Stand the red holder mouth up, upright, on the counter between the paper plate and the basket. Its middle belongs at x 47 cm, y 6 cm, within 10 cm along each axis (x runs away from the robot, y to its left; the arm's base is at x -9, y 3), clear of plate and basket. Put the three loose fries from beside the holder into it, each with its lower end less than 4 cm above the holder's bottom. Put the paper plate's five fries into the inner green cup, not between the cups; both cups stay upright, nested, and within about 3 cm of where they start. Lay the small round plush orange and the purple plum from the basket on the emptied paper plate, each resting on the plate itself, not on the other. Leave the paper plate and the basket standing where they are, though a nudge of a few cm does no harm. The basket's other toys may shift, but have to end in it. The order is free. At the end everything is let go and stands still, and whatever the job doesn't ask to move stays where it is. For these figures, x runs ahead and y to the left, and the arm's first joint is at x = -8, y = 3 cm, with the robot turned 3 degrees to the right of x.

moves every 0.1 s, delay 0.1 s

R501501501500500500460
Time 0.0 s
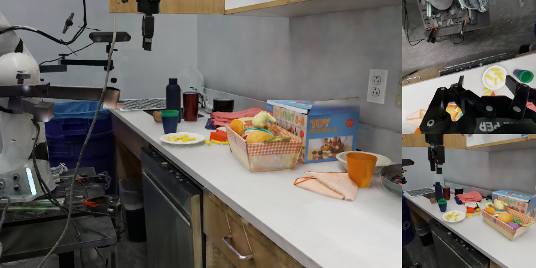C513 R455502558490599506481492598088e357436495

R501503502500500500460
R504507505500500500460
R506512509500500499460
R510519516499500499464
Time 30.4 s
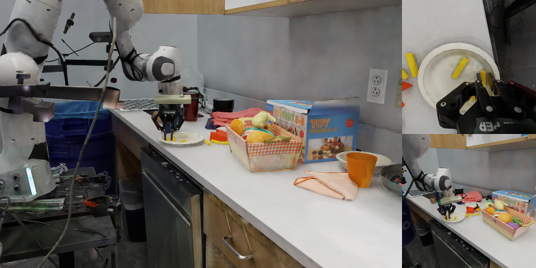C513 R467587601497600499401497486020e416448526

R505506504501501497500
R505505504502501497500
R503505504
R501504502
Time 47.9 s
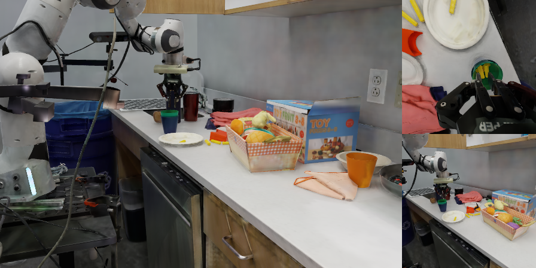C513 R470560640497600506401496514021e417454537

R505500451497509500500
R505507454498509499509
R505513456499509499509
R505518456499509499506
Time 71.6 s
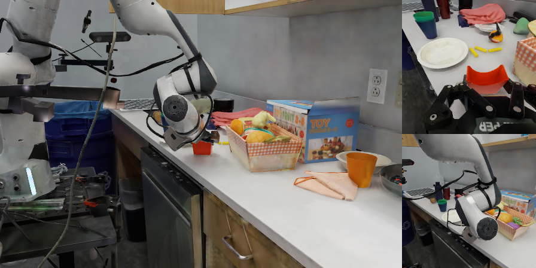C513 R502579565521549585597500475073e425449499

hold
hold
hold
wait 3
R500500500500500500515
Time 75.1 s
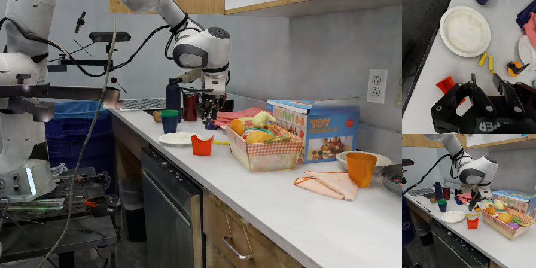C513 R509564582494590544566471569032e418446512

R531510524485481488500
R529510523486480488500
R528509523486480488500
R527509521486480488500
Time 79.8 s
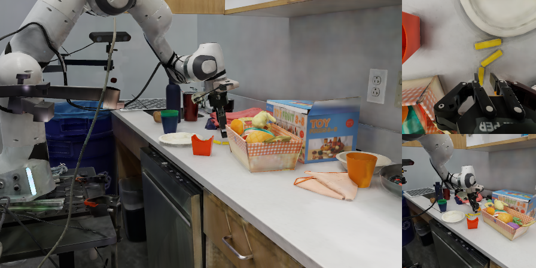C513 R523582598518598500498500600030e430462533

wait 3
R502506500
R503511500
R505519500
R507526502
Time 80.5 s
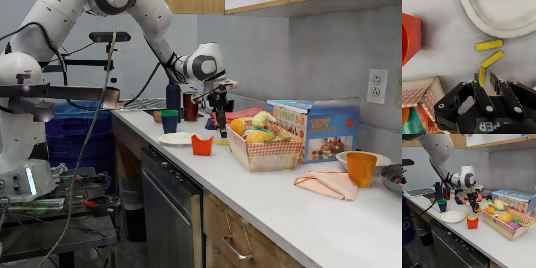C513 R522583597517599500498500600030e430462533

R508524503
R508519504
R509512505
R509507506
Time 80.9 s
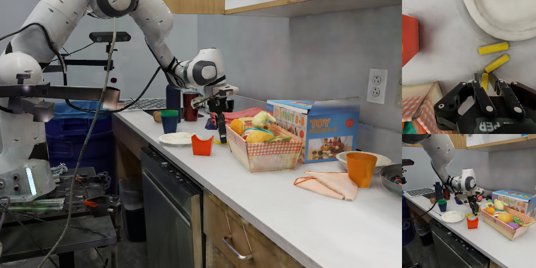C513 R522588597516599500498501600030e431464534

R509505506
R508505506
R507505504
R505504503
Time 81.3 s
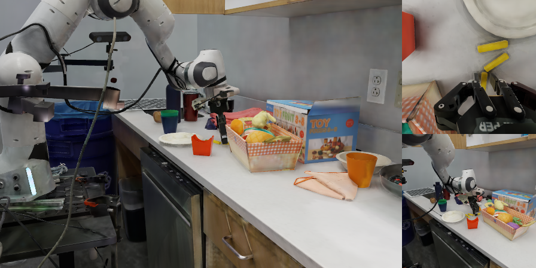C513 R524588598517598500498500600030e432465534

R503502501500500500470
R501500500500500500470
R499499500500500500474
R498499499500500500485
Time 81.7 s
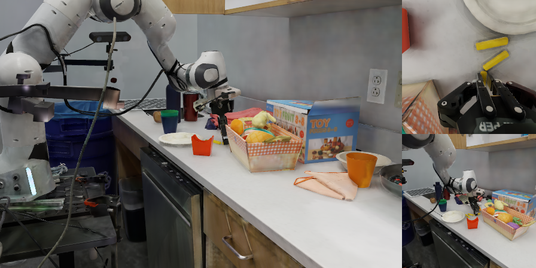C513 R525589598518598500498500600014e433466535

R497493498500500500488
R496487497500500500488
R493472495500500502488
R491457492500501503490
R482443483500503510490
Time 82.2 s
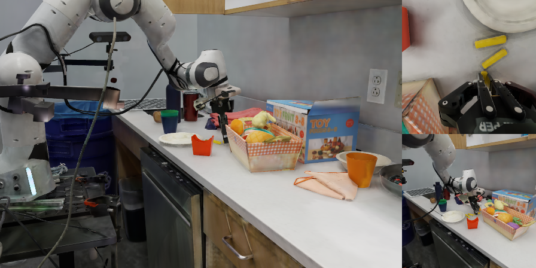C513 R525587599518598501498500600012e432465534

R474434476501505516490
R465437466503506521490
R459443459504506524490
R456462457504505523490
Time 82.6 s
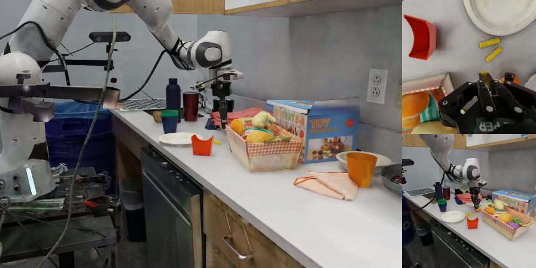C513 R522571592506600499506500600012e428458529

R455478458505504522490
R458490466505503519490
R458496470505503518490
R459496474504502517490
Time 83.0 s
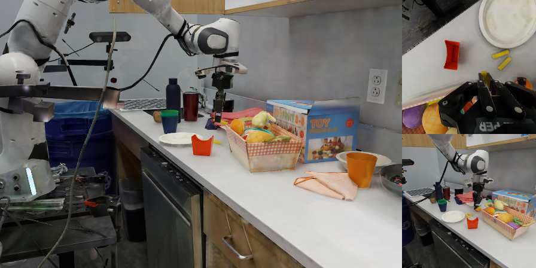C513 R514564579487599502514500599012e426453522

R462494477504502516490
R466492482504501513490
R470491486505501512490
R472491488505501511490
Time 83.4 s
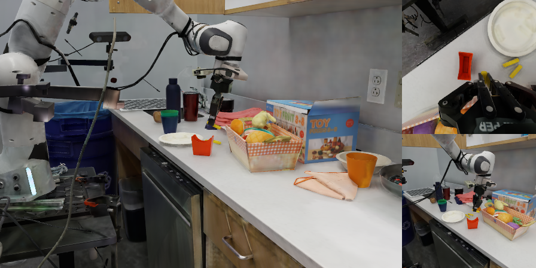C513 R508565571474596503519502598012e426453519

R473491490505501511490
R475491492505500510490
R477491493505500509490
R479492494504500509490
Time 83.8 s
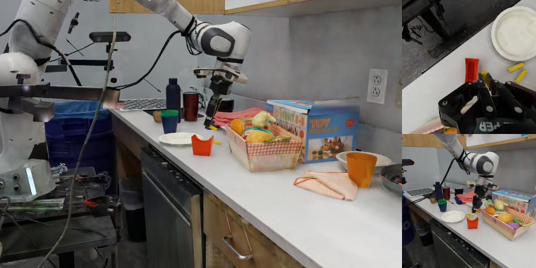C513 R505565568468594505521502598012e427453518

R480492495504500508490
R481492496505500508490
R484492498505500507490
R486492500505499506490
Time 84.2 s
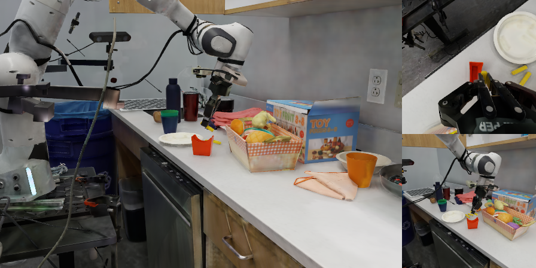C513 R503564566463593506523503597012e427453517

R488493502504498505490
R488493503504498504490
R489493504504498503490
R490493504504498503490
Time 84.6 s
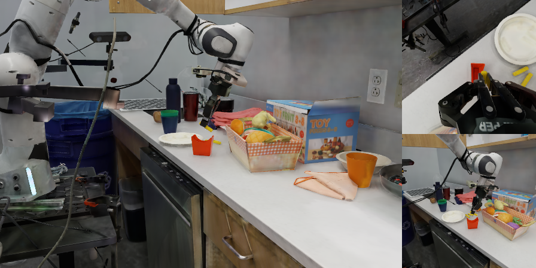C513 R502564565461592507523503597012e427453517

R491493503504498503490
R494494501502499502490
R496495499
R498497499
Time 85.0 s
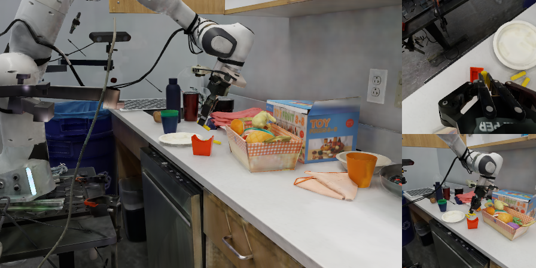C513 R500563566458591509522500598012e427452516

hold
hold
hold
R499502499
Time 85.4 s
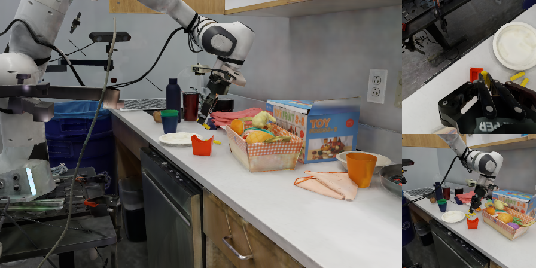C513 R499562566458591509521500598012e427452516

R499502499
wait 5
R501502497500502499490
R501504494500504499490
R501514492500506499490
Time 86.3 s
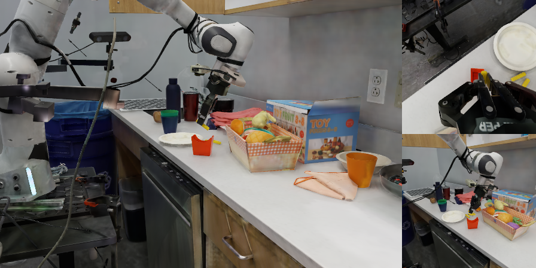C513 R499563566458590509522501598012e427452516

R502524491500507499490
R502533494500506499490
R502538497500504499490
R503532501
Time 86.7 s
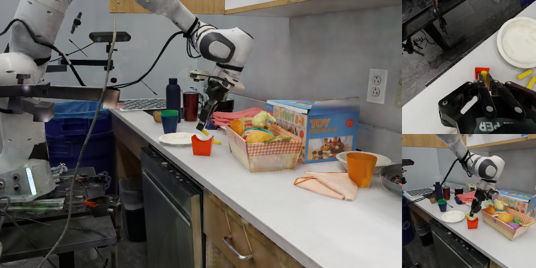C513 R498569562459590511526500596012e427452515

R505525503
R506516503
R507510503
R506507503500501499514
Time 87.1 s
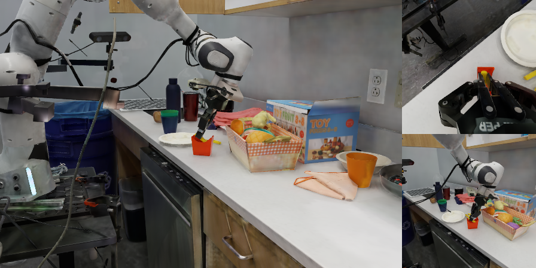C513 R498574562459590511527500596012e429454515

R506506503500501499509
R506506503500501499509
R506506503
R505500502
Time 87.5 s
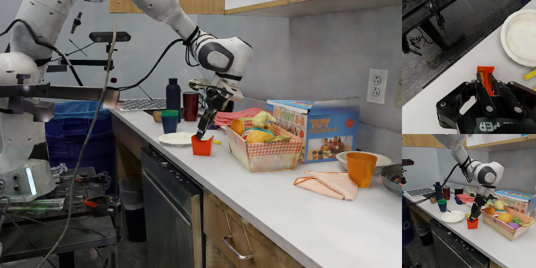C513 R498574562459591512527500596021e429454515

R503494501
R505482505499503498500
R507471509498506497500
R512470519496511494500
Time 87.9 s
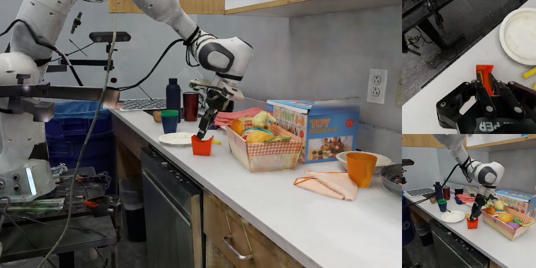C513 R500573563461591513530500596021e428453515

R515473528494515492500
R518482536493517491509
R520491541493518492509
R518496535493515493506
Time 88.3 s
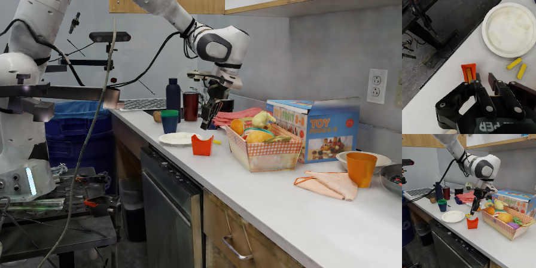C513 R504567572469594514542501591027e426452517

R520506533493514494500
R523515532493513493500
R526521533493513493500
R526527532493513493500
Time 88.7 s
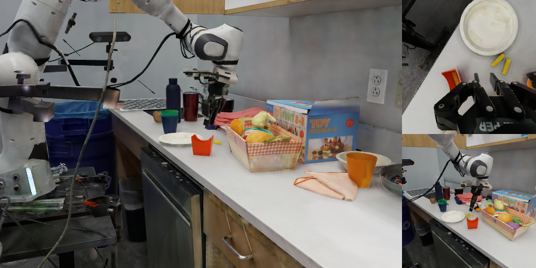C513 R507568583478597514555501583030e426453522

R525529530493513494500
R523527525494511494500
R521523521494509495500
R517516514495507496500
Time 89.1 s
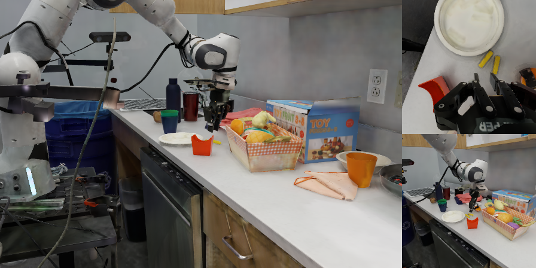C513 R512577592485598511566501575030e429459528

R515511512496506496500
R514508510496506496500
R513507509496506496500
R512507509496505496500
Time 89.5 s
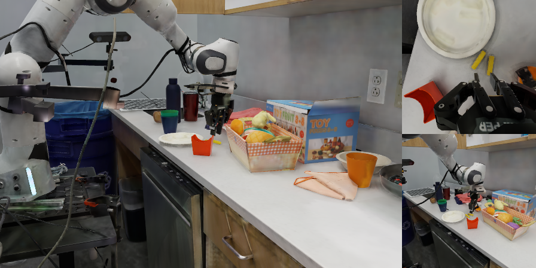C513 R514579595488599510570501571030e431461531

R511507509496505496500
R511507508496505496500
R510507507496504497500
R510505506496503497500
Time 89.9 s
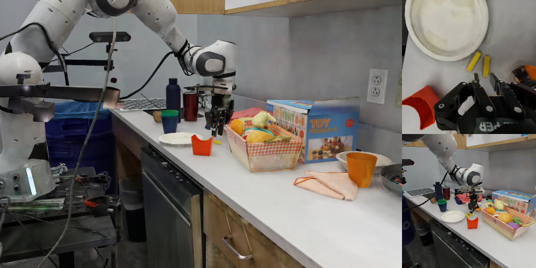C513 R516581598491599509574500568030e431463533

R509503505496503497500
R509502504497502497500
R508501503497501498500
R507501501
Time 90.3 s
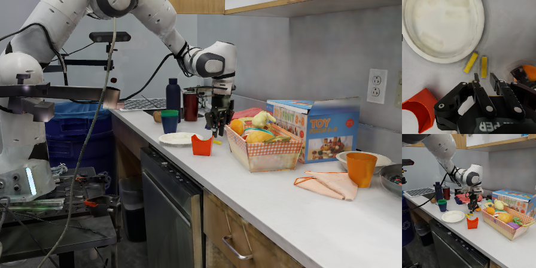C513 R517582599493599508575500566030e431464534

R506501501
R506501500
R505501500
R504501501
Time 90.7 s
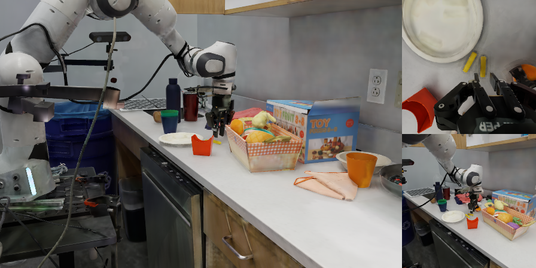C513 R517582599494600507576500565030e431464534

R502500501
hold
hold
R499499498
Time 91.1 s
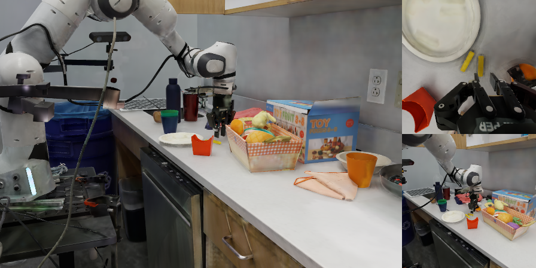C513 R519582600495600506576500565030e431465535

R499499498
R499499499
hold
hold
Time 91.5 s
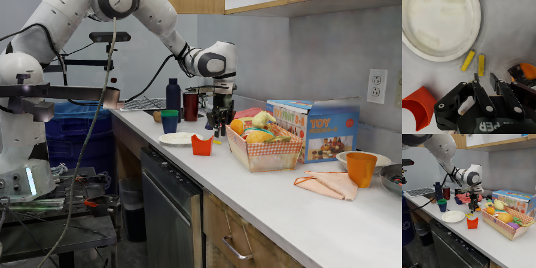C513 R519582599494600506576501565030e432465535

R499505500
R499511501501501500500
R498519501
R499524502
R500520503
